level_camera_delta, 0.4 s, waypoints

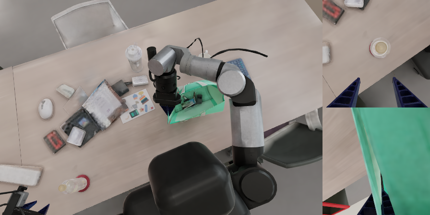R 35 865 227, 9 90 -44, 97 -18 -17, 5. L -453 797 -143, 8 93 36, 98 0 -21, 50. Camera 1119, 0 96 29, 100 0 0

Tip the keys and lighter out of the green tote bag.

R502514514529481493495 L501500502501500500501
